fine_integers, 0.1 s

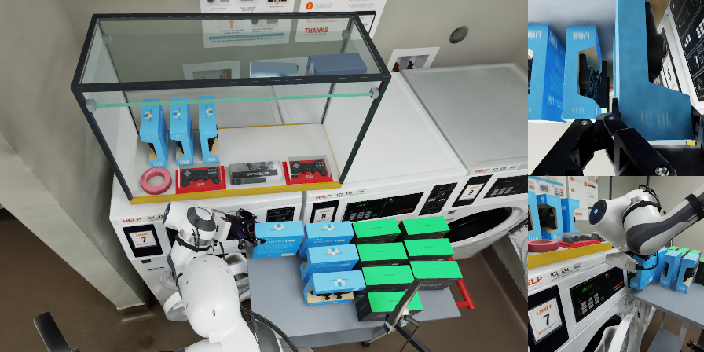R 503 -101 -15, 5 -85 -52, 100 6 1, 56. Camera 4 -12 1028, 58 -8 -81, -5 -100 7
50311,-10056,-1493,15505,16338,-8582,5638

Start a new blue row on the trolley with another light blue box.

50047,-10210,-1292,15472,16400,-8668,1594
